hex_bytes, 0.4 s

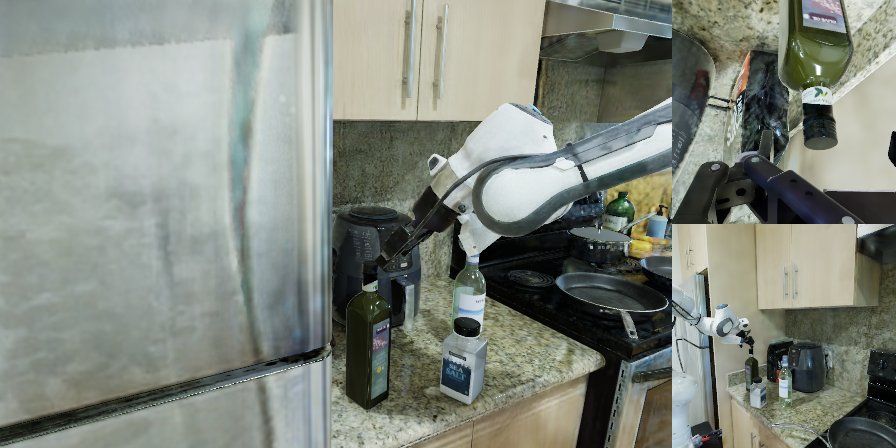R 106 249 722, -49 79 37, -61 0 -79, 83. Camera 575, 0 24 97, 100 0 0

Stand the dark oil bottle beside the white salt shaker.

7EE80CA577FC8098023BE
